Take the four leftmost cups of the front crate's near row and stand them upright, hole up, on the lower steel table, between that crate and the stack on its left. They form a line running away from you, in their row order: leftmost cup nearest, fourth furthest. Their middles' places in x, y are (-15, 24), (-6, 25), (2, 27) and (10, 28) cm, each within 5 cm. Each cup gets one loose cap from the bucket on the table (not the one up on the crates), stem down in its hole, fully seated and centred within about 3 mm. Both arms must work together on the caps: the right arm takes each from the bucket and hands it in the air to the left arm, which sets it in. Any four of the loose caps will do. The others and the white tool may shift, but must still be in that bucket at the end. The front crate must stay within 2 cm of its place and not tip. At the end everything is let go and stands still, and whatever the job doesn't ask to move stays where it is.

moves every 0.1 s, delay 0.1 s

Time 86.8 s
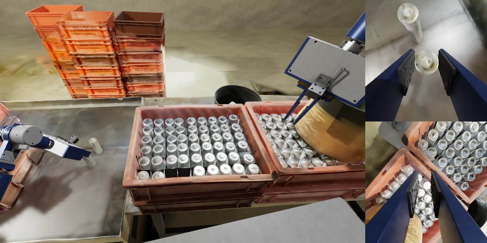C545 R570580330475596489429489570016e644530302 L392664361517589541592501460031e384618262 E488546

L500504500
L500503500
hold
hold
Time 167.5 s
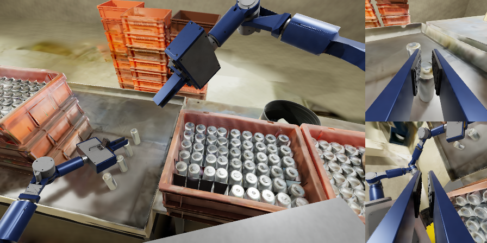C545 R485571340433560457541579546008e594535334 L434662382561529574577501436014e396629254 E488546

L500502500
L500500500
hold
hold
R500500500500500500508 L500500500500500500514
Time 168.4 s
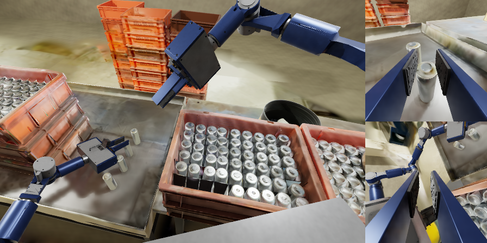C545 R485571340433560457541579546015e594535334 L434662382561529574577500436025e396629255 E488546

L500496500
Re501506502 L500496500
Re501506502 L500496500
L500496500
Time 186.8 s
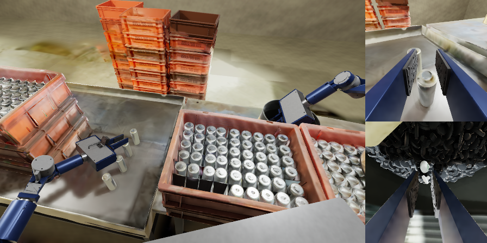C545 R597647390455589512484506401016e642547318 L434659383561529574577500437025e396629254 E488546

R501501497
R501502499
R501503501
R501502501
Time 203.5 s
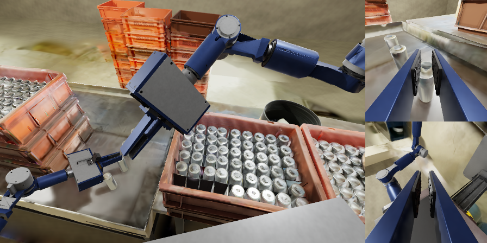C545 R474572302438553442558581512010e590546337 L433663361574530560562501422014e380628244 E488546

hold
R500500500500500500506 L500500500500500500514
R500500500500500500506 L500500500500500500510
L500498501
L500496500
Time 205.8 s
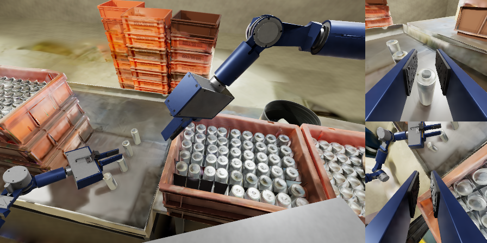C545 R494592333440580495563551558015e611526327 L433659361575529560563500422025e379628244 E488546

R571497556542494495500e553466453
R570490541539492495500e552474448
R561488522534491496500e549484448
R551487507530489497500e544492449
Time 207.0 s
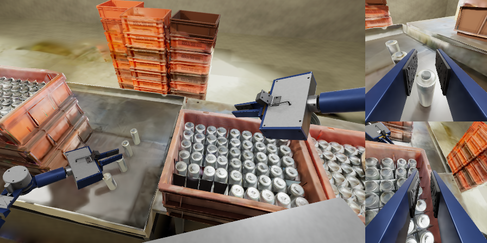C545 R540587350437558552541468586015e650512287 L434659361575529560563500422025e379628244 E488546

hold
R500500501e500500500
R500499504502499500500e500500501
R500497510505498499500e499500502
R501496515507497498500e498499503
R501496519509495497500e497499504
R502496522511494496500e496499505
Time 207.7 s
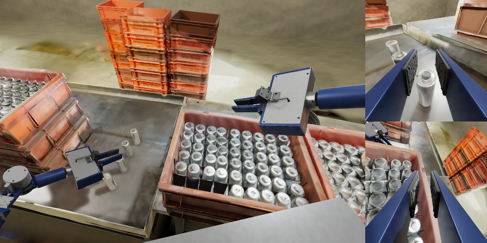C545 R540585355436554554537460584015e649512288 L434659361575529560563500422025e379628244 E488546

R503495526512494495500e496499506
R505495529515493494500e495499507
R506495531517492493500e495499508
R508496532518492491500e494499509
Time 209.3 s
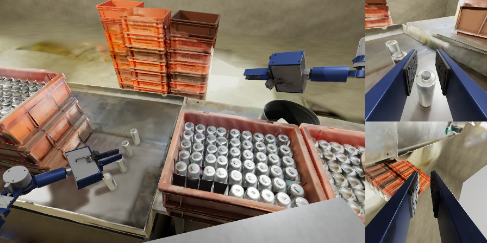C545 R560586401427536558441424473015e637512305 L434659361575529560563500422025e379628244 E488546

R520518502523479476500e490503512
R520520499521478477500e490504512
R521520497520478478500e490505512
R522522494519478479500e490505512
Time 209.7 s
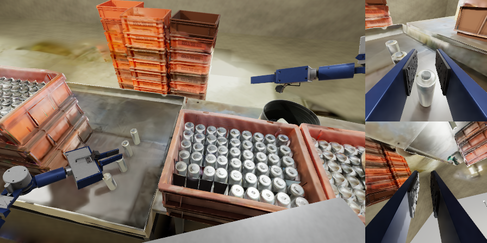C545 R569594402424544547436464432015e633513310 L434659361575529560563500422025e379628244 E488546

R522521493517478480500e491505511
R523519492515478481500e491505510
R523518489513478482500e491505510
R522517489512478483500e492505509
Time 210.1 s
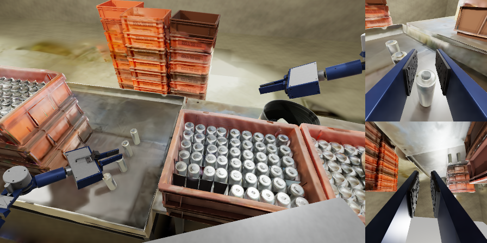C545 R579602398425557534459501409015e629515315 L434659361575529560563500422025e379628244 E488546

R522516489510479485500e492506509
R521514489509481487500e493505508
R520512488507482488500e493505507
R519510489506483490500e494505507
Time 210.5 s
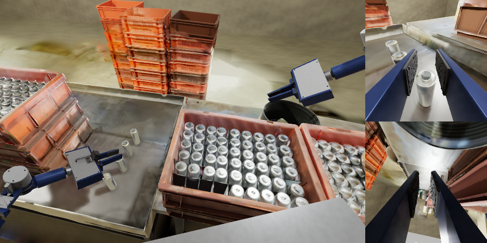C545 R588609394431569522491521403015e626517318 L434659361575529560563500422025e379628244 E488546

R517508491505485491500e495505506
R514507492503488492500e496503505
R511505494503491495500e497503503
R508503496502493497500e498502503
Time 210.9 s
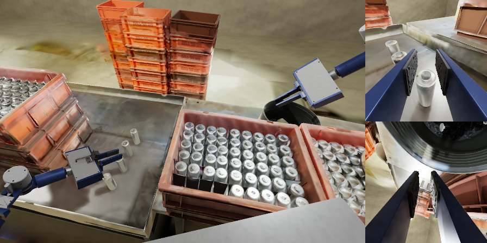C545 R595612390436576513514528405015e624518320 L434659361575529560563500422025e379628244 E488546

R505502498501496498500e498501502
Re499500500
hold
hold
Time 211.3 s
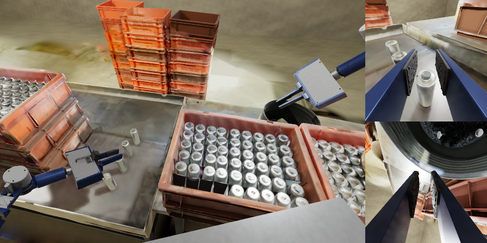C545 R597613389438577511519529406015e624521322 L434659361575529560563500422025e379628244 E488546

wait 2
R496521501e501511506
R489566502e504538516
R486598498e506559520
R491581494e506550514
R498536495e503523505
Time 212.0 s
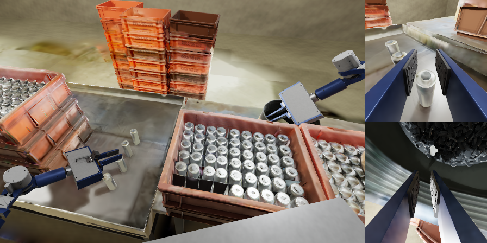C545 R592640389438577510520529406015e625534327 L434659361575529560563500422025e379628244 E488546

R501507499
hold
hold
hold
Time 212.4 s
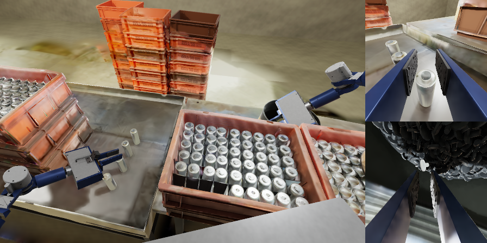C545 R592646388438578510520528406015e625539328 L434659361575529560563500422025e379628244 E488546

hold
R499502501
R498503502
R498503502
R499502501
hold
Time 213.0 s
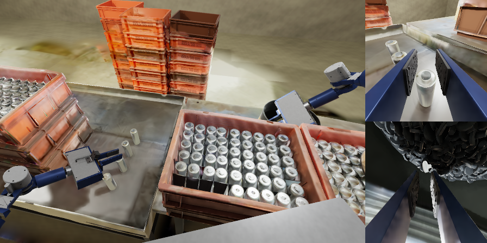C545 R592647389438578511520529406015e625540328 L434659361575529560563500422025e379628244 E488546

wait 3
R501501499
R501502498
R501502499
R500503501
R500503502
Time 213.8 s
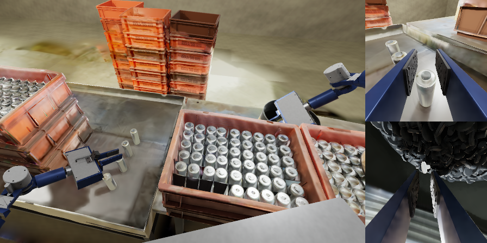C545 R592647389438578511520529406015e625540328 L434659361575529560563500422025e379628244 E488546

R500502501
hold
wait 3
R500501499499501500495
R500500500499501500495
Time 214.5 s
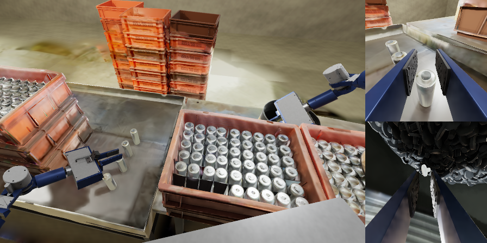C545 R592648389438578511520529406014e625541329 L434659361575529560563500422025e379628244 E488546

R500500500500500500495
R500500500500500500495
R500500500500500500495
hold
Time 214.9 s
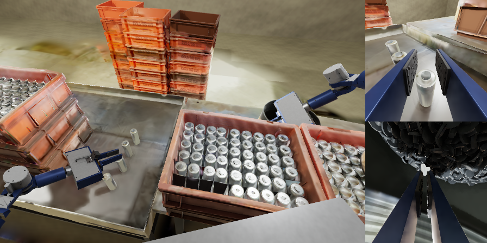C545 R592648389438578511519528406004e625541329 L434659361575529560563500422025e379628244 E488546

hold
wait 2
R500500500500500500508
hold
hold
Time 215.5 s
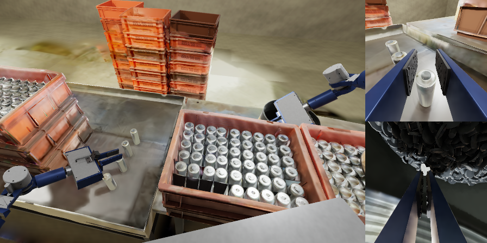C545 R592648389438578511519528406004e625541329 L434659361575529560563500422025e379628244 E488546

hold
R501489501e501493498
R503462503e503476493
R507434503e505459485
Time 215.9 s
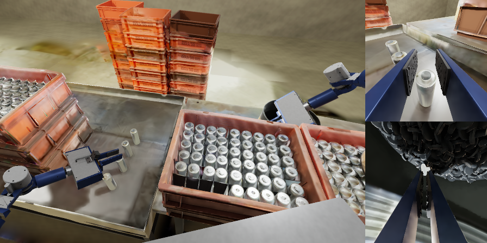C545 R591644389438578510519528406004e625538328 L434659361575529560563500422025e379628244 E488546

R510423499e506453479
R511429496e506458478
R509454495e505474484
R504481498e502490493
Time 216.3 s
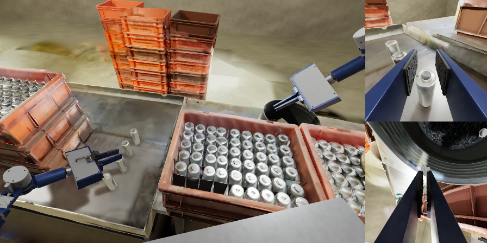C545 R595615389438577511519529406004e627522320 L434659361575529560563500422025e379628244 E488546

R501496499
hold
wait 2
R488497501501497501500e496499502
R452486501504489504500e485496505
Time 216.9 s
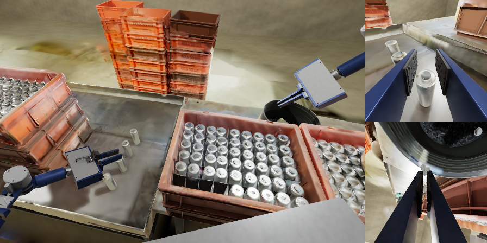C545 R596612388438577511520529406004e626519319 L434659362575529560563500422025e379628244 E488546

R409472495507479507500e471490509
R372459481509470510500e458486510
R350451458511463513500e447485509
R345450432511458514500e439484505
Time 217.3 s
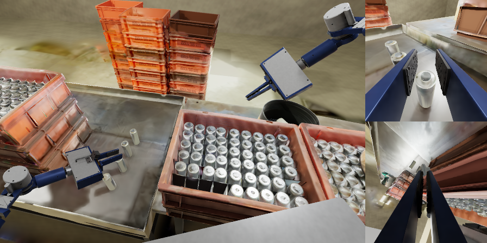C545 R553599382428569495546543422004e614515322 L434659361575529560563500422025e379628244 E488546

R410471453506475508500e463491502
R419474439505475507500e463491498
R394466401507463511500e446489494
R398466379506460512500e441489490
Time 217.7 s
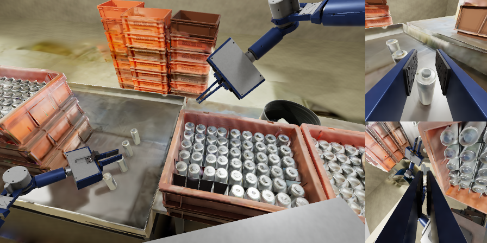C545 R505584354427559466568559456004e594510323 L433660361575529560562500422025e379627244 E488546

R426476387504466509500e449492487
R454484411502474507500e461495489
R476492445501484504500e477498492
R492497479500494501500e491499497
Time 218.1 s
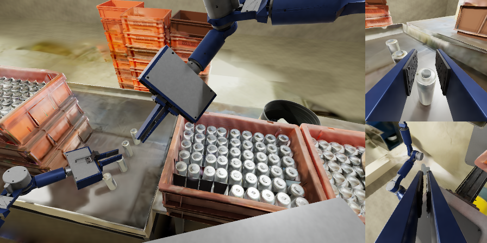C545 R477574311442553438571570492004e575507318 L433660361574529560563500422025e379627244 E488546

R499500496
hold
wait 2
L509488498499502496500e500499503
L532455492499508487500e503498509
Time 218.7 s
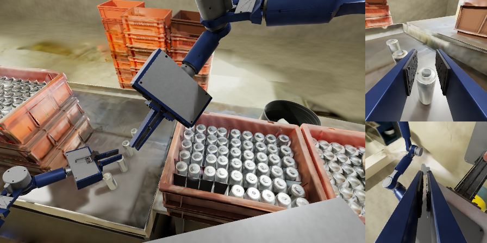C545 R476574308444552436571570494004e573507318 L434659361575529560562499422025e379627245 E488546

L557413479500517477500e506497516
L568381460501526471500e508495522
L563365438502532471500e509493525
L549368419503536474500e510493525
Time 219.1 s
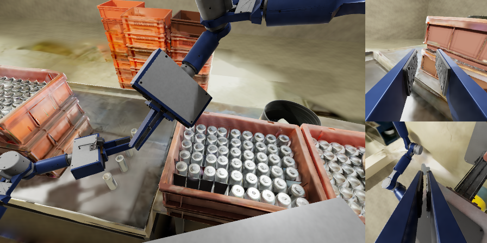C545 R476574308444552436571570494004e573507318 L457619348594499534533482408025e381626251 E488546

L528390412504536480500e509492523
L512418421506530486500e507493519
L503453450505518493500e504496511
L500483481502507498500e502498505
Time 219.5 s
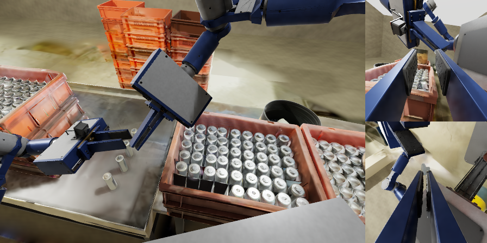C545 R476574308444552436571570494004e573507318 L469577315595473488483485403025e384623259 E488546

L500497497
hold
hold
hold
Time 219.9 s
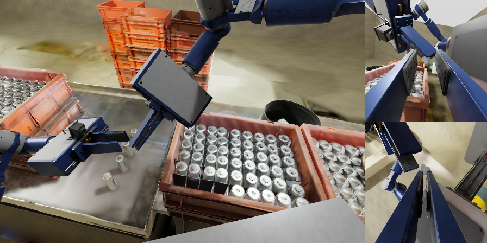C545 R476574308444552436571570494004e573507318 L469575312595472483479486403025e385623260 E488546

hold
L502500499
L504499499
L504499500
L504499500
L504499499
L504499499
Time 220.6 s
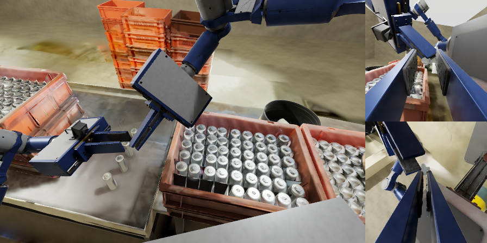C545 R476574308444552436571570494004e573507318 L471574312595472483479486403025e386623261 E488546

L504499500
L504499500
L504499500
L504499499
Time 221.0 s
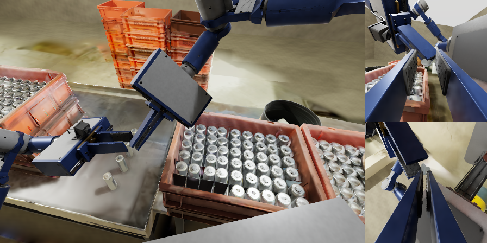C545 R476574308444552436571570494004e573507318 L472574312595472483479486403025e387623261 E488546

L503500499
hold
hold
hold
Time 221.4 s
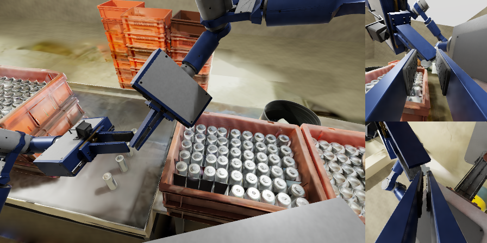C545 R476574308444552436571570494003e573507318 L473574311595472483479486403025e387623261 E488546

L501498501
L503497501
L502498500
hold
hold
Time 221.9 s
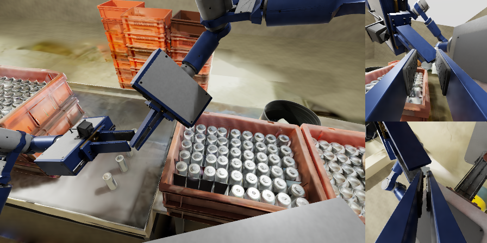C545 R476574308444552436571570494003e573507318 L474573312595472483479486403025e387623261 E488546

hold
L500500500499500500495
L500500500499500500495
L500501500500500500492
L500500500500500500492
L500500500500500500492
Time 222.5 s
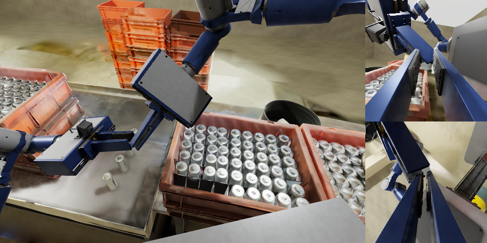C545 R476574308444553436571570494003e573507318 L474573311595472483479486403017e387623261 E488546

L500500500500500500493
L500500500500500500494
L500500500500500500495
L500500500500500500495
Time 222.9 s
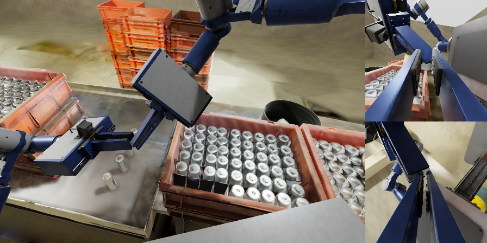C545 R476574309444553436571570494003e573507318 L474573311595472483479486403014e387623261 E488546

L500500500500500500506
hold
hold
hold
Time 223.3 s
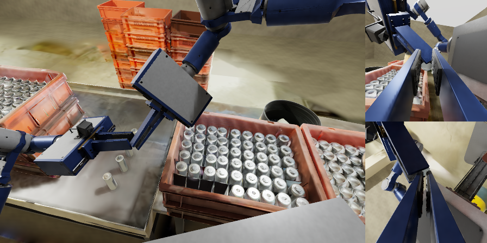C545 R476574309444553436571570494003e573507318 L474573311595472483479486403014e387623261 E488546

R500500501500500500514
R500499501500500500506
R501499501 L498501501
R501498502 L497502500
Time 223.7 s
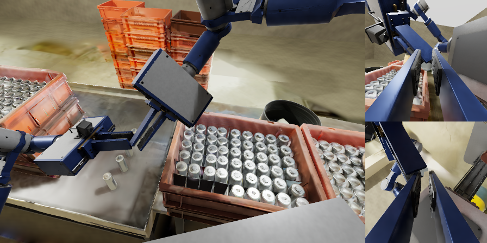C545 R476574309444553436572569495009e573507318 L474573311594472483479486403014e387623261 E488546

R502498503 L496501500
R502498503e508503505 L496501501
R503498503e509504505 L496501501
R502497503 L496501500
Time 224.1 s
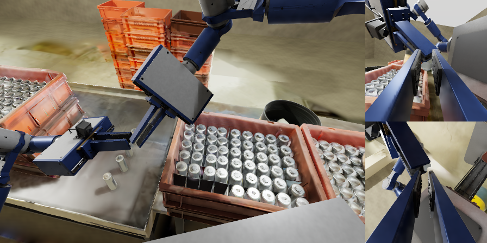C545 R476572310443553436571570495008e574508319 L473574312595472483479485403014e387623261 E488546

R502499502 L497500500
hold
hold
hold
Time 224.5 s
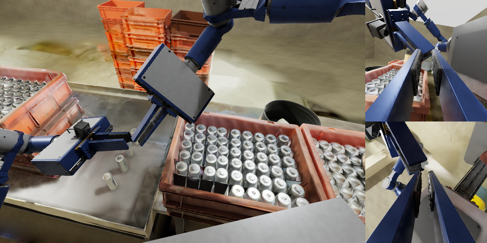C545 R477572310443553436571570495008e575508319 L472574312595472483479485403014e385623260 E488546

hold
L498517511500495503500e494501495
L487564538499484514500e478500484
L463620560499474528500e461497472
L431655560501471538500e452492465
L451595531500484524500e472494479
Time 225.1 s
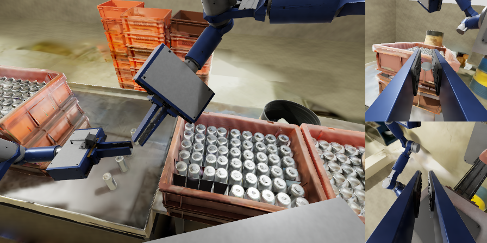C545 R477572310444553436571570495008e575508319 L460609330599500510510485402014e376622254 E488546

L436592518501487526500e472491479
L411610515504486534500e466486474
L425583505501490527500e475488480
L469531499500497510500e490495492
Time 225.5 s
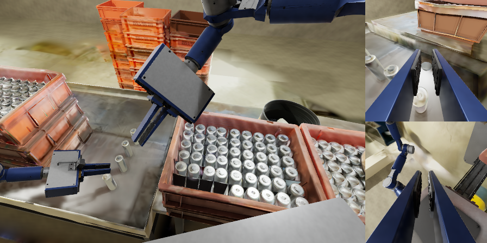C545 R477572310444553436571570495008e575508319 L429653338586541532535498406014e362618244 E488546

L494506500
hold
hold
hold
